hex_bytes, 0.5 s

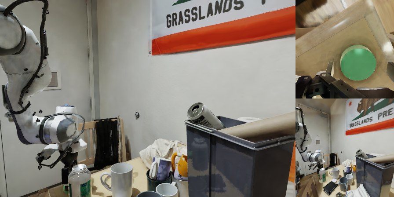R -333 459 738, 0 100 1, -16 -1 99, 87. Camera 480, 0 11 99, 100 0 0

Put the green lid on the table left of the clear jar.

7FD80B3BB8147F37F9000
